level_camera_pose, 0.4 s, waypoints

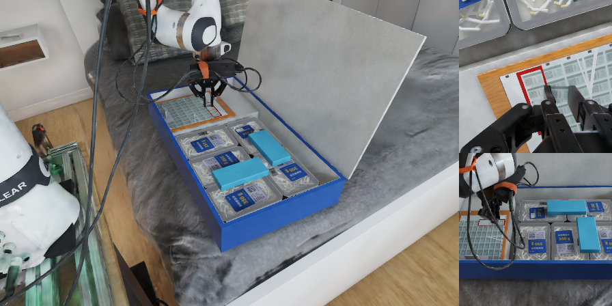R -134 544 909, -13 99 -1, -98 -13 -15, 22. Camera 682, -7 65 76, 99 11 0
R466636477487599499402487485022

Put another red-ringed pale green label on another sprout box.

R464633450487599499414489550012
